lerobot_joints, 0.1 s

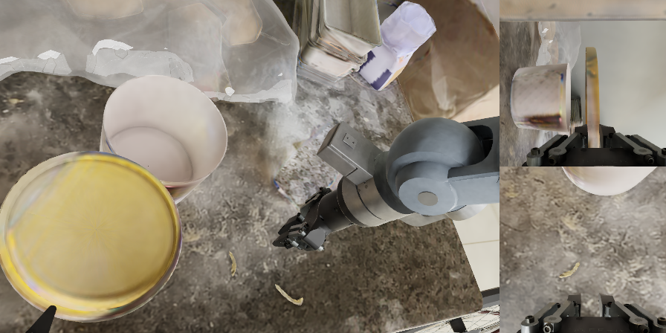R joints 82 68 -135 125 125 -24 3, 348 -170 109, 9 8 -99, 75 -67 1, 19. L joints 131 -62 -44 -131 -104 20 32, 264 162 183, 84 -54 1, -1 0 100, 14. Camera 162 200 708, 41 -46 -79, -21 -89 41
{"right_j1.pos": 82.0, "right_j2.pos": 68.3, "right_j3.pos": -135.2, "right_j4.pos": 125.5, "right_j5.pos": 125.3, "right_j6.pos": -23.6, "right_j7.pos": 3.0, "right_grip.pos": 18, "left_j1.pos": 131.2, "left_j2.pos": -62.0, "left_j3.pos": -44.3, "left_j4.pos": -131.4, "left_j5.pos": -104.0, "left_j6.pos": 19.6, "left_j7.pos": 31.6, "left_grip.pos": 13}

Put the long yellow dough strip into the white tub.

{"right_j1.pos": 80.1, "right_j2.pos": 69.7, "right_j3.pos": -137.0, "right_j4.pos": 126.2, "right_j5.pos": 124.5, "right_j6.pos": -22.8, "right_j7.pos": 3.3, "right_grip.pos": 21, "left_j1.pos": 131.2, "left_j2.pos": -62.0, "left_j3.pos": -44.3, "left_j4.pos": -131.4, "left_j5.pos": -104.0, "left_j6.pos": 19.7, "left_j7.pos": 31.7, "left_grip.pos": 0}
